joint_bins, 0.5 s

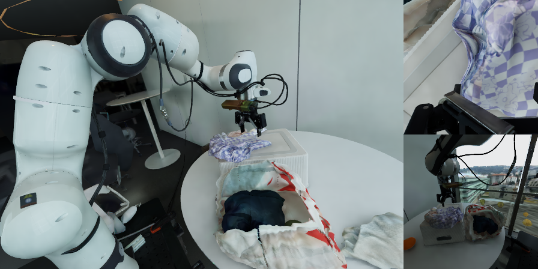R joints 12 27 0 -93 -1 119 3, 661 136 224, -2 -2 -100, -15 99 -2, 87. Camera 190 -397 564, 37 84 -39, 86 -47 -20

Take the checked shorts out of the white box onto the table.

128 133 128 123 128 139 128 254
